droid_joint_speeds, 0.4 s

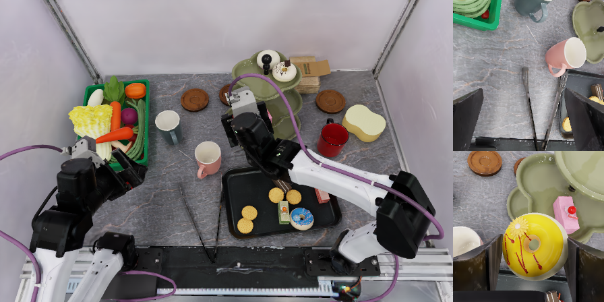R joints 52 84 62 -4 38 4, 334 -40 237, 92 19 -34, 27 -94 20, 65. L joints -9 26 47 -55 -3 -34, 176 267 230, 83 -8 -55, 22 -87 45, 92. Camera -167 -26 940, 50 5 -86, 2 -100 -5

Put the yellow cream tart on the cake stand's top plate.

[0.10, 0.48, 0.63, 0.16, 0.68, 0.03, 0.45, 0.00, 0.00, 0.00, 0.00, 0.00, 0.00, 0.01]
